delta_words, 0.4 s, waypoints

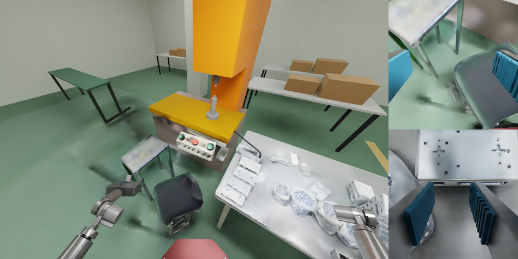R 793 792 70, 48 84 -26, -47 0 -88, 33. L -368 737 398, 1 68 73, 100 1 -2, 74. Base. Head 0 39. Camera 857, 0 63 77, 100 0 0

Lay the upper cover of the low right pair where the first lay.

R left 2 down 38 near 2 tipaway 0 close 1 L right 0 B500500500
